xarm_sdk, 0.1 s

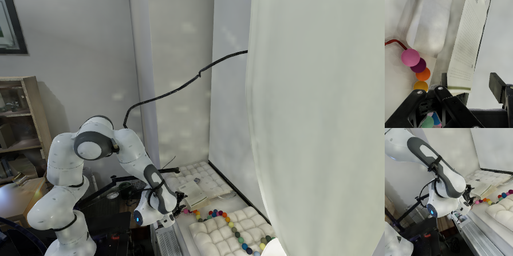R 537 153 114, 72 58 -38, 24 30 92, 56. Camera 392 -695 896, 21 92 -34, 98 -22 0
arm.set_servo_cartesian([536.6, 153.1, 114.2, 112.2, 4.5, 130.6])
arm.set_gripper_position(548)

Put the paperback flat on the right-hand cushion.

arm.set_servo_cartesian([536.5, 141.4, 95.5, 109.6, 2.2, 124.8])
